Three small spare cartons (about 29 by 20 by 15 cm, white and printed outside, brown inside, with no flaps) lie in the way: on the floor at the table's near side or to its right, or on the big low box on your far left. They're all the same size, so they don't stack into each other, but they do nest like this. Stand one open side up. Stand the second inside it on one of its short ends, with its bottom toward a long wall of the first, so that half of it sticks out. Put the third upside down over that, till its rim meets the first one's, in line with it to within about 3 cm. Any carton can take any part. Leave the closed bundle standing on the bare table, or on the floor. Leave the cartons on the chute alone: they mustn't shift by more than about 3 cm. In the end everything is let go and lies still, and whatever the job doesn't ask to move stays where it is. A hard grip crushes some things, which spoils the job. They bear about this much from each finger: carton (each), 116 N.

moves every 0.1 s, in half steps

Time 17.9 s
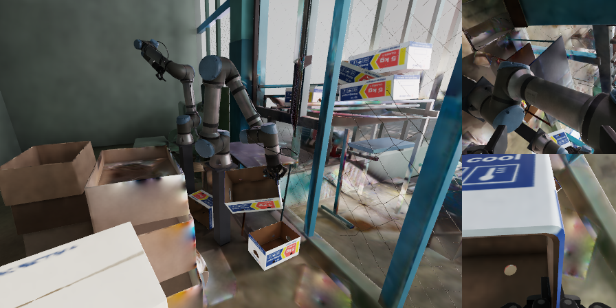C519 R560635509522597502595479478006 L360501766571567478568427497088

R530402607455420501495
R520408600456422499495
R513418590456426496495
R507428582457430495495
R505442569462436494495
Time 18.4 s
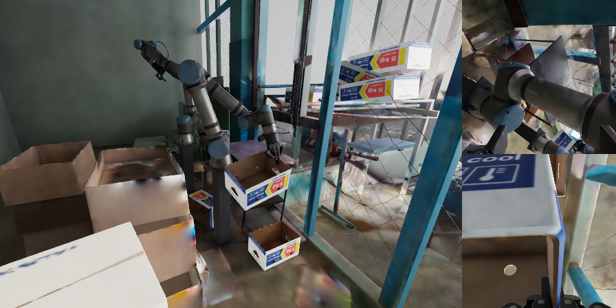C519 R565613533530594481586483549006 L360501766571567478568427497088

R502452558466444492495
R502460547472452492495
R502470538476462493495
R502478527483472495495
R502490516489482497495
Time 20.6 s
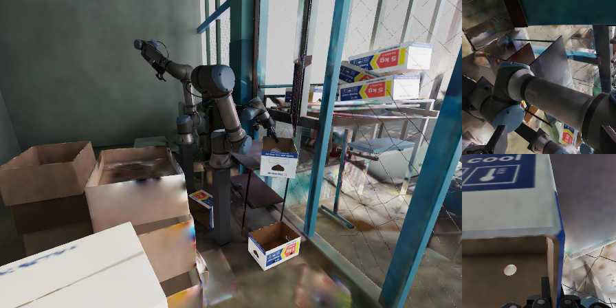C519 R578603602551586493520496598006 L360501766571567478568427497088

R454496703496456496495
R435496693497458494495
R422496681497458494495
R415498663497462494495
R410498642499466496495
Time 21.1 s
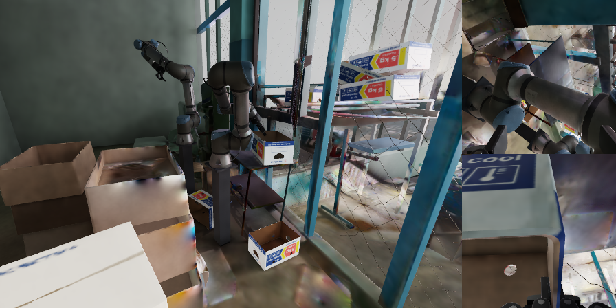C519 R561603648554584509484499599006 L360501766571567478568427497088

R413498619499470496495
R422498595499476496495
R440498567500482497495
R463498542500490497495
R485498519
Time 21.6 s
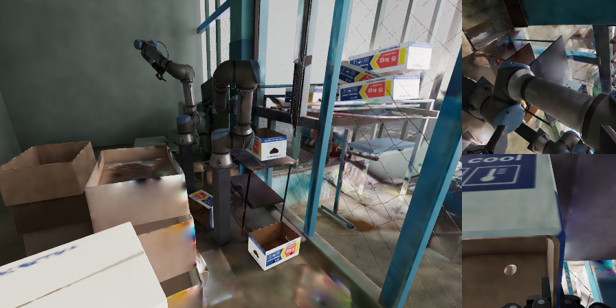C519 R547603665554582517469500595006 L360501766571567478568427497088

R496500507
hold
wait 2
R463496561500484500495
R366492685501448501495
R374494670501452501495
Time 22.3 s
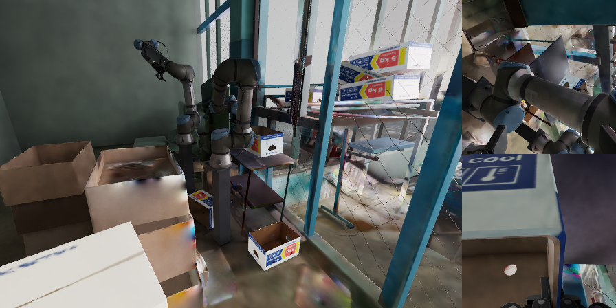C519 R535602683550582527453500588006 L360501766571567478568427497088

R310502703500436500495
R329510654501448499495
R352508630501456499495
R459506530500488500495
hold
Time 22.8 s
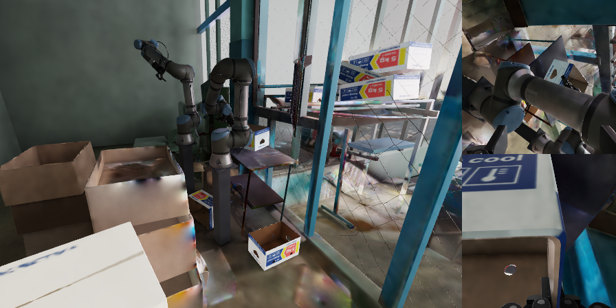C519 R508603708541582540430500571006 L360501766571567478568427497088

hold
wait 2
R500510500500502500495
R500522500
R501534499499504499495
R501534499
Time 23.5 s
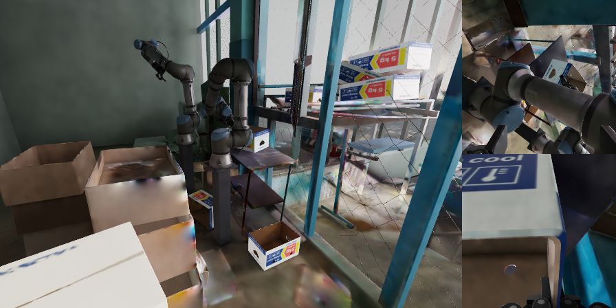C519 R508606709541582540430500572006 L360501766571567478568427497088

R500524497
R499512499
R500510500
R500516500
R501520499
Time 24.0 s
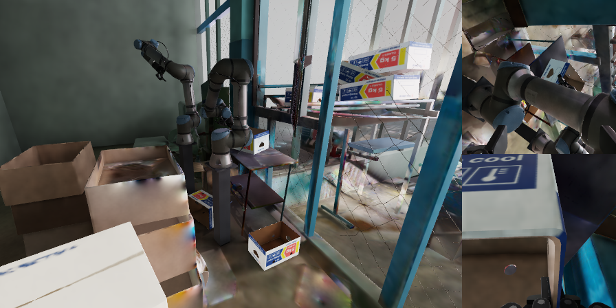C519 R508610709542582539431501572006 L360501766571567478568427497088

R501518499
R500510500500500500535
R500504500500500500535
R501502499500500500535
R501502499500500500521
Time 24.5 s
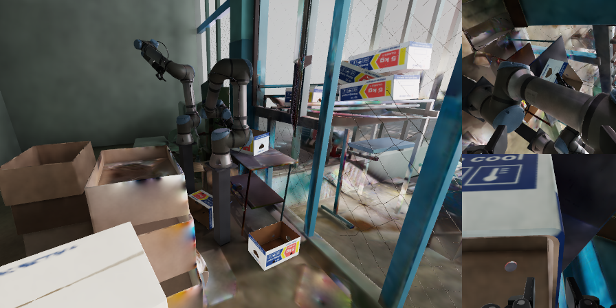C519 R508612709542582539431501572033 L360501766571567478568427497088

R501502499500500500508
hold
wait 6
R494490494
R490480490
R484472488
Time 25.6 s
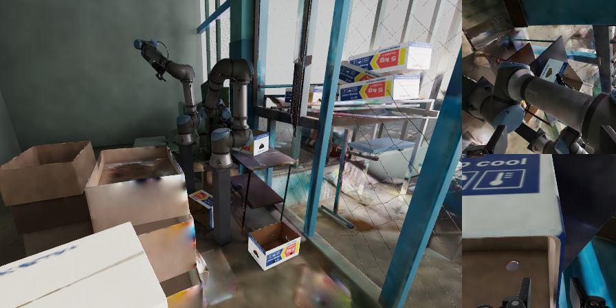C519 R507610707542582539431501572041 L360501766571567478568427497088

R486472489
R486470489
R489474492
R489474492
R487474490
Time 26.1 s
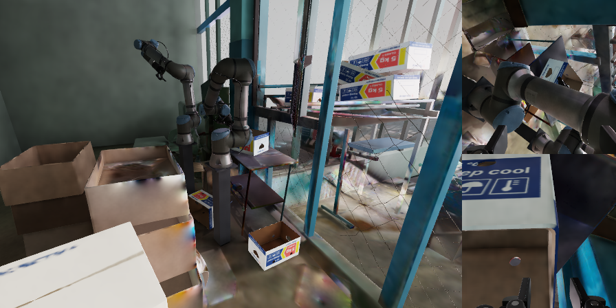C519 R505605705542582539431501572041 L360501766571567478568427497088

R486470489
R486470489
R486468489
R489474492
R493484496
